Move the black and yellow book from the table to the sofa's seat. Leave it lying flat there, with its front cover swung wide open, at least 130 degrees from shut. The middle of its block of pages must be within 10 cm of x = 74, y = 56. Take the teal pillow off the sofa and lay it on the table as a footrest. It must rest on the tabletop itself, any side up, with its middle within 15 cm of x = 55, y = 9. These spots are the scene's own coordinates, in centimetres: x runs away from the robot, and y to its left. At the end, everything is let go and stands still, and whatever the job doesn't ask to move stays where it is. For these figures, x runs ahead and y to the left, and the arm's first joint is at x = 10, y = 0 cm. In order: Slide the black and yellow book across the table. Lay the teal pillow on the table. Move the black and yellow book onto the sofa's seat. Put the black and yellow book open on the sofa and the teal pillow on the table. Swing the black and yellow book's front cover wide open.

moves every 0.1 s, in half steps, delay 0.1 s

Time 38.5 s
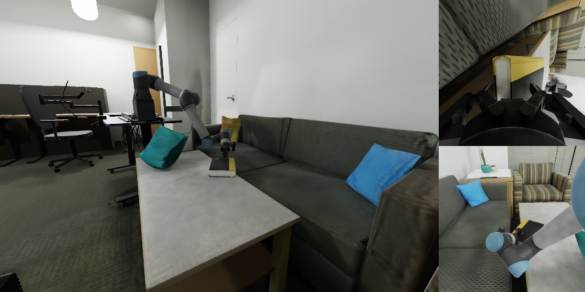C514 R511599525496562421497421438085

R501502488
R499502488
R499502488
R499502488
R499502488
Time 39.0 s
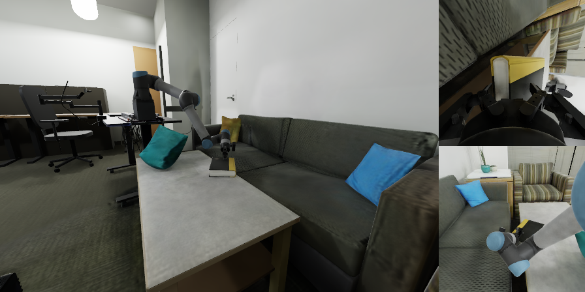C514 R511599524496562421497421438085

R499502488
R499502490
R499500492
R499500494
R499500494
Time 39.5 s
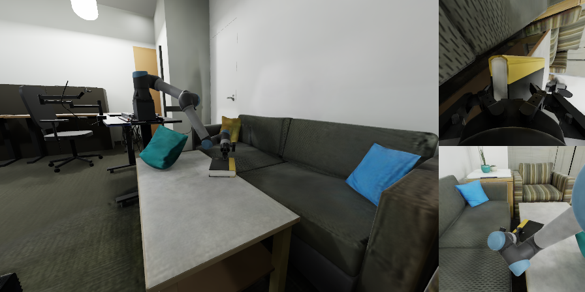C514 R511599522496562422497421438085

R500500496
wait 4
R502498498500502500460
R502498500500502500460
R500500500500502500460
R500498500
R500500500500500500460
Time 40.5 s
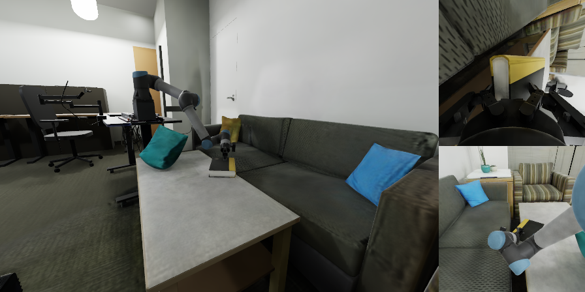C514 R511599522496562422497422438078

R500500500500500500460
R500500502500500500460
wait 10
R500496500
R502490500
R502476498
R502464498
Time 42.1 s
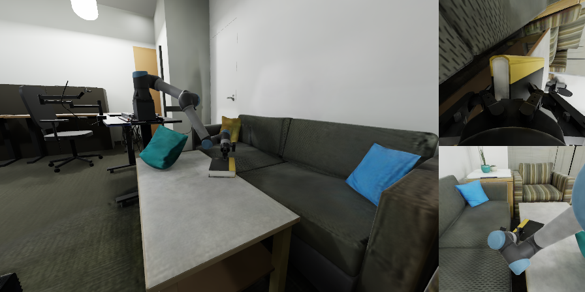C514 R511599522496562421497421439077

R502446496
R501434494500500500460
R503418490500500500460
R502408486500500500460
R502400484502500500460
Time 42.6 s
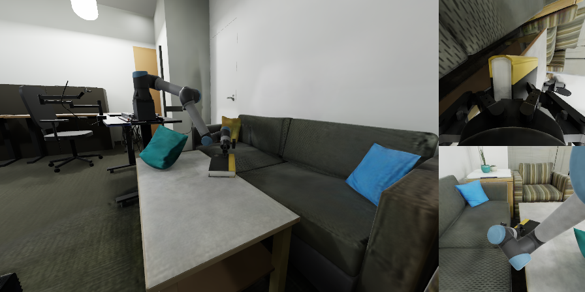C514 R510591520495561421497421439066

R502396482502500500460
R501388478502500500460
R503380471500500498460
R503372470500498498460
R504368467500498498460
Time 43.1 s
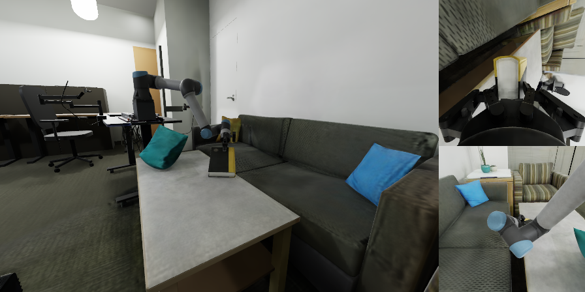C514 R510577517495562422497422438050

R505364469500498498460
R505362473498500498460
R506362479498500498460
R507360487498500498460
R507358491498500498460
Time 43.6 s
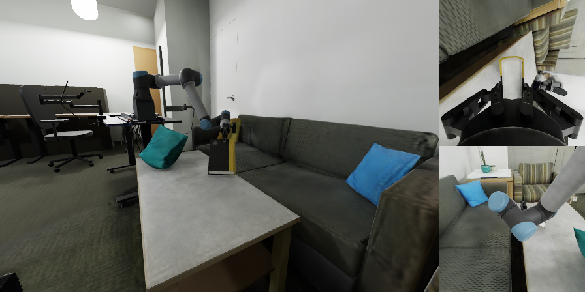C514 R509561514495562422497422438044

R506358495498500498460
R506388495
R506418497
R506446497
R506464497
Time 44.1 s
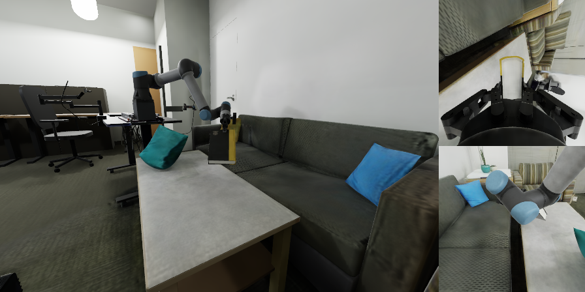C514 R510544513495562422497422438044

R506472497
R506476497
R506480497
R504486498
R502492498
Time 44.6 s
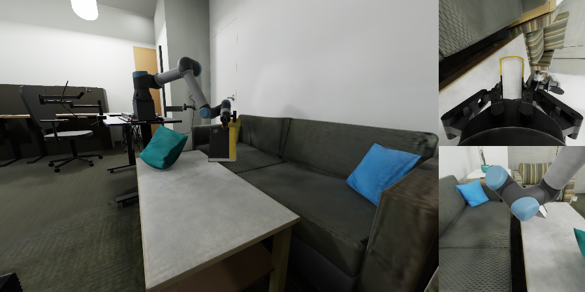C514 R510540513495562422496422438044

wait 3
R500504502
R500504502
R503508506502496500490
R510518517506488501490
R522532536512476503490
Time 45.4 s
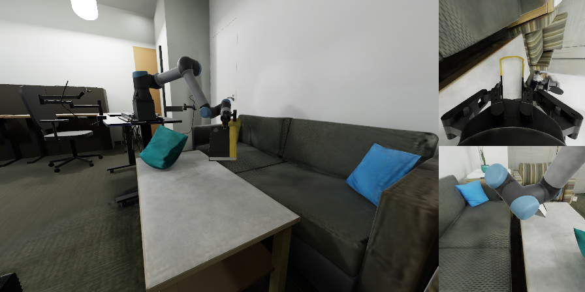C514 R510539512495562421496421439044

R535550558519460504490
R548564585525442505490
R561574612527426507490
R570576637527410507490
R577570658523398505490
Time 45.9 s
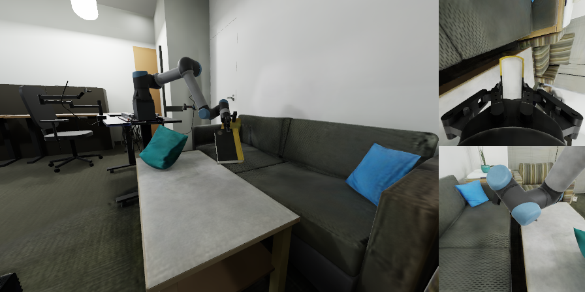C514 R516544520509568427509427433044

R576560674516388502490
R574546687510382499490
R567532694503380494490
R556516693497384490490
R543504684490392487490
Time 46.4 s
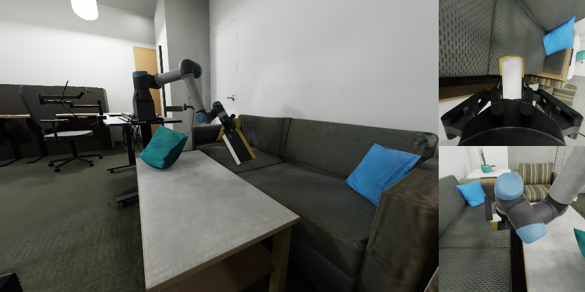C514 R529552546546574452549433445044

R531496668488404485490
R518494643486420487490
R510496608489440489490
R502500572493462493490
R499504544496478496490
